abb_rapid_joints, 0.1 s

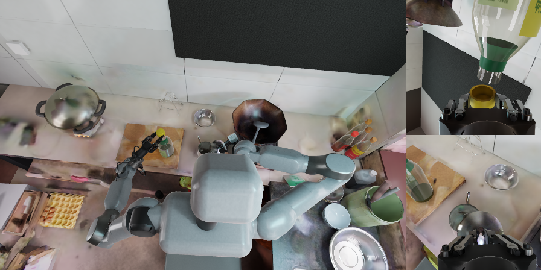R joints 36 33 -78 129 123 -32 45, 432 -63 238, 44 33 -84, 60 -80 -1, 16. L joints 73 -46 -28 -85 113 22 -56, 478 274 273, 68 -66 32, 73 64 -21, 47. Camera -96 8 1368, 47 2 -88, 5 -100 0
T_ROB_R: MoveAbsJ [36.4,32.9,-78.1,129.1,123.0,-32.4,44.7], vmax, fine, tool0;
T_ROB_R: g_MoveTo 16.4;
T_ROB_L: MoveAbsJ [72.9,-46.2,-27.6,-85.2,113.0,22.2,-56.5], vmax, fine, tool0;
T_ROB_L: g_MoveTo 46.8;

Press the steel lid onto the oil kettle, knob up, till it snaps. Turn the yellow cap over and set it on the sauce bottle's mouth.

T_ROB_R: MoveAbsJ [35.8,36.2,-78.5,127.9,125.2,-31.6,46.6], vmax, fine, tool0;
T_ROB_R: g_MoveTo 0.0;
T_ROB_L: MoveAbsJ [71.8,-47.0,-27.2,-83.7,114.5,24.6,-57.3], vmax, fine, tool0;
T_ROB_L: g_MoveTo 2.6;
